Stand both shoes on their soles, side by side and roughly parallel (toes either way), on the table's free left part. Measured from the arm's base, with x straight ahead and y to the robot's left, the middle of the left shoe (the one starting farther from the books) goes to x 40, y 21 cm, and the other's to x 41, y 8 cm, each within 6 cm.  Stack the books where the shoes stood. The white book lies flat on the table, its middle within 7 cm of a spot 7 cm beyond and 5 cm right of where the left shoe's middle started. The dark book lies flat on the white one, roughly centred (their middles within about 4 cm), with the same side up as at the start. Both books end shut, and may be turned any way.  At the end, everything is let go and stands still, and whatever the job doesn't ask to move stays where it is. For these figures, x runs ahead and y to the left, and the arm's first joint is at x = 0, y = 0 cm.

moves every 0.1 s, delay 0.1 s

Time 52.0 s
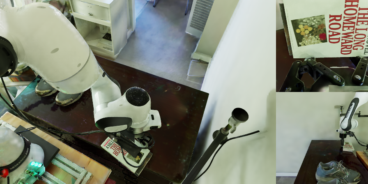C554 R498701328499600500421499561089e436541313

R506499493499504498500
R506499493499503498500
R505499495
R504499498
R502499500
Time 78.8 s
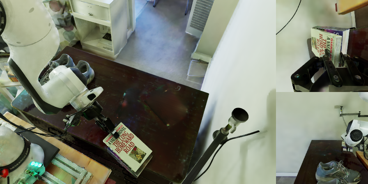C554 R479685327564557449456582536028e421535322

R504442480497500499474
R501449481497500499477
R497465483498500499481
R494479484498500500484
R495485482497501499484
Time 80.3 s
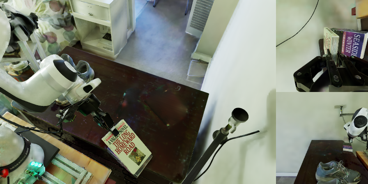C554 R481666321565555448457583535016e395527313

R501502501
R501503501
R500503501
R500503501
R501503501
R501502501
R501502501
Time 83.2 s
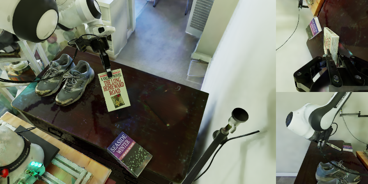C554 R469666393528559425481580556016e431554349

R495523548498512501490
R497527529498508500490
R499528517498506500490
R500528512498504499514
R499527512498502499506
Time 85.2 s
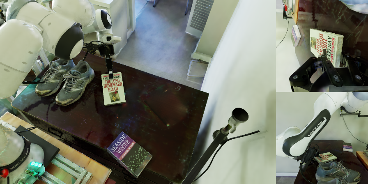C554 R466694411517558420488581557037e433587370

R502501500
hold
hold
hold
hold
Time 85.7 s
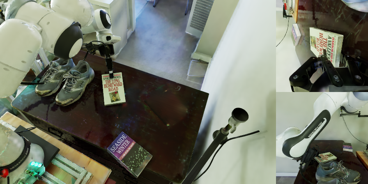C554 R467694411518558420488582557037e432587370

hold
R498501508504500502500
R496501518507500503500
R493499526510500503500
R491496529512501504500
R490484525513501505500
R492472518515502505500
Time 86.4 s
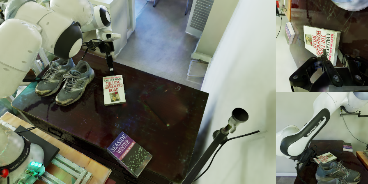C554 R467695419518565426486576564037e433585370

R498459503516502506500
R503449488516502506500
R509450464517503505506
R513456445518505504506
R515468423519507503513
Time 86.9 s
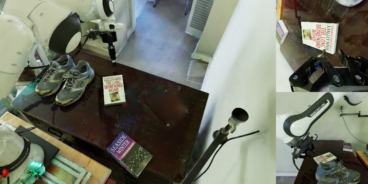C554 R471683423514580442485560579041e436571359

R516478408520508503508e481410412
R514484399520509502515e467417415
R513486396520509501508
R512485396520510500516
R512485398520510500508
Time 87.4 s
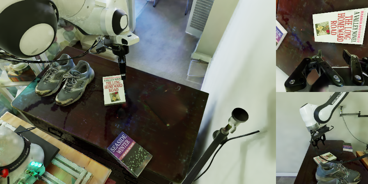C554 R485677396505594465491535593061e435546332

R512485401520510500516
R513485404520511499508
R511487406521513497517
R509490407523514496513
R501494410524517494512
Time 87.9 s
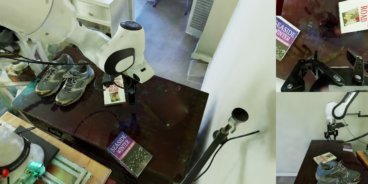C554 R495674366500600490502510599077e422534315

R496497412524519492506
R489500419523521490500
R485501425523521490500
R481503430523523489500
R479504432524524489500
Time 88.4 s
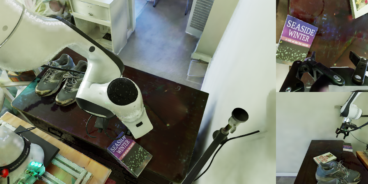C554 R499674335510596526526472593088e411529308

R479506433525525488500
R478506435526525488500
R480513443526522488500
R482519451524519489500
R484534465521513490500
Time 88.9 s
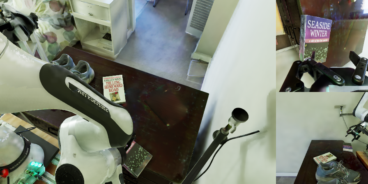C554 R493677310535581548543441569088e412529301

R484547475518509491500
R487548486514505494500
R492543492510503496500
R499529497507502498500e539522483
R503516501504502499500e523513493
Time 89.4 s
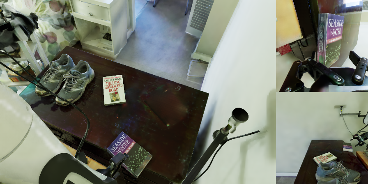C554 R488690301546567558540426553088e426536290

R503506502503503500500
R503500505502502500500
R501498505502502500500
R500498505502503500500
R498499503502503501500
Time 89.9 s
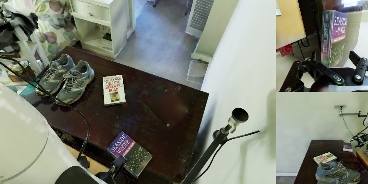C554 R489693300547565559539424552088e431539288

R497500503
R496500502
R497500502
R498499501
hold
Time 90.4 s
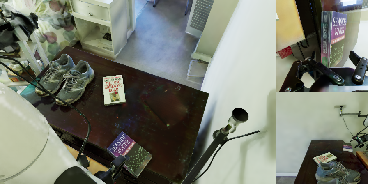C554 R488693301548565559540424550088e431539288

hold
hold
hold
R504507505500499500500
R508515509
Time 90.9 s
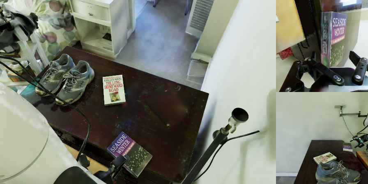C554 R488693301548565559541424550088e432539288

R512520513500498500500
R514524516
R515525516499497499500
R515525515499497499500
R511520510498498499500
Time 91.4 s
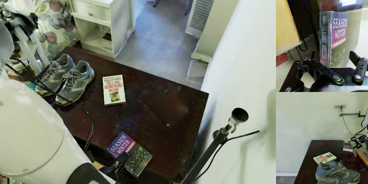C554 R491697306548564560542423549088e436542289

R508515505498498499500
R506511501498498499500
R504508499498498499500
R504507499498498498460
R503507499498498499460
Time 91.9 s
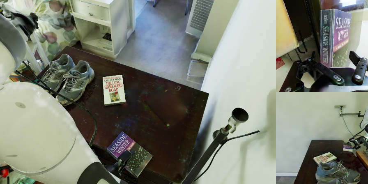C554 R493700308547564560541423549087e439544289

R502507499498499499460
R502506499499499500460
R501504498499500500460
R499504497499500501460
R499504498499500501460
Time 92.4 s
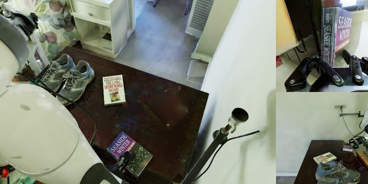C554 R494700308548564561539423550059e440545289

R499504498499500501460
R499504498
R499504498
R499504498
R499504498
R499504498
R499504498
R499504498
R499504498
R499504498
R499504498
R499504498
R499504498
R499493498
R499482498
R500469500
R500458502499500502460
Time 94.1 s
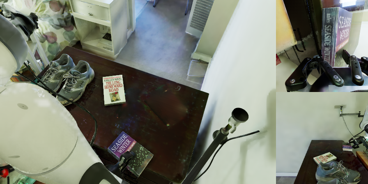C554 R495699308548563561539423550054e439544289

R502448510499500502460
R504441516499500502460
R503446518500500503461
R500452517500500503468
R495466511500500502471
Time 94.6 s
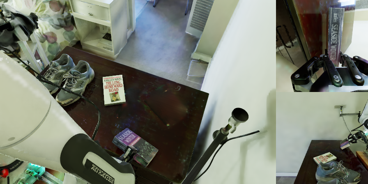C554 R500684311548564560539423551029e427536294

R492478506500500502471
R490486503501500502471
R490490502
R492491503
R493490502
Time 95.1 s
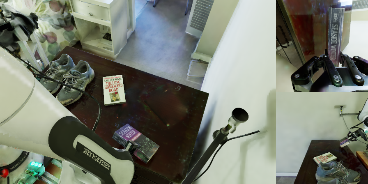C554 R500680313548564560539423551029e421533297

R495490502
R496491501
R498494500
R499497500
hold
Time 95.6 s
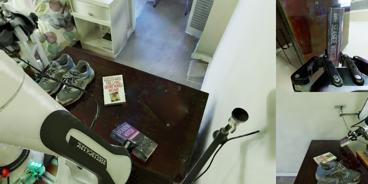C554 R498677314547564560540424550029e418532297

R500502500
R501503500
R501503500
R501503500
R501503500
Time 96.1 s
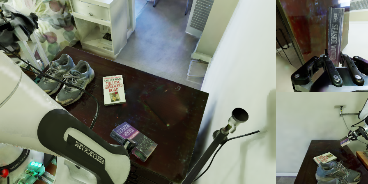C554 R498677314547564560540424550029e418531298

R501503500
R501503500
R501502500
R502502500
R503501499
R503500499
R503500499
R502500500
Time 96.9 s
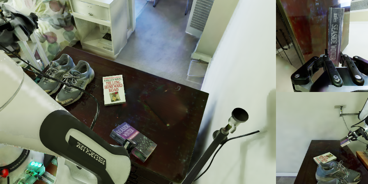C554 R498677314547565560541424550029e418531297

hold
hold
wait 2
R497499512500498499490
R493499523500496499490
R487498544501492499490
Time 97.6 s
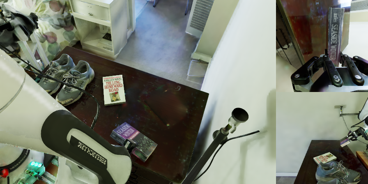C554 R498677314547565561539424551029e419532298

R480497560502490499490
R474496574503487499490
R471495581503486499490
R470493582502486499490
R470492581502486498490
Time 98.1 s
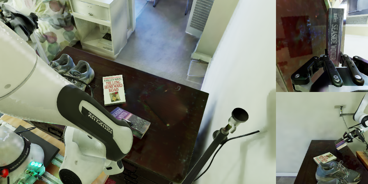C554 R493678335538563568532422554029e419532302

R470492580502486498490
R470493578501486498490
R470494577501486498490
R473495577501486498490
R477498572500487498490
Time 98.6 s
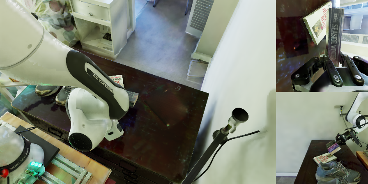C554 R481676370522558578518419556029e419532310

R480501567500488499490
R486508552499491499490
R490515539499494500490
R496523523
R500529512
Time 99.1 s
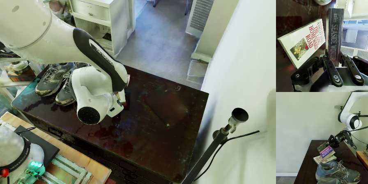C554 R473675392511557582508418556029e422534316

R502533503498501500514
R502534498498501500509
R503532496499501500517
R503530496499502500511
R503521497499502500507e518513506
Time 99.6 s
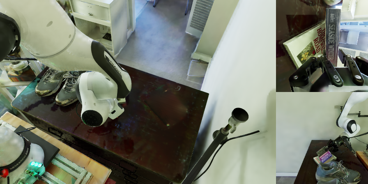C554 R472685393510557581507418557042e432539318

R502513499e511508505
R502506501
R501501503
R500499503
R499500502
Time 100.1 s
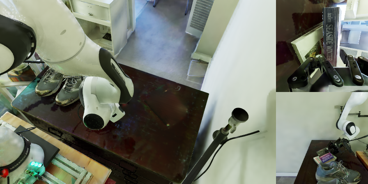C554 R473690393510558581508418557046e436542319

hold
hold
hold
hold
hold
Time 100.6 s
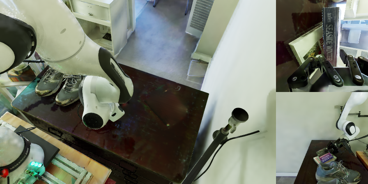C554 R473690393511558581508418557046e436542320

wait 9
R499499491
R498499481
R497497473
R496493468
R496475469
